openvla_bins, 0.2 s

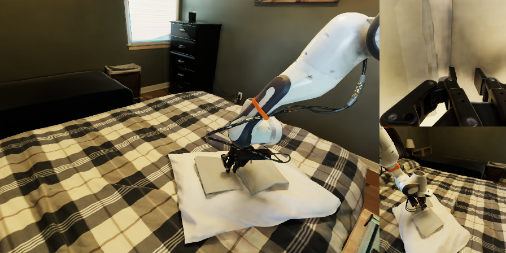R 183 198 854, -17 86 48, -96 -2 -29, 28. Camera 744, 6 -86 -51

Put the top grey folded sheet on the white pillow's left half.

128 128 128 127 129 127 155
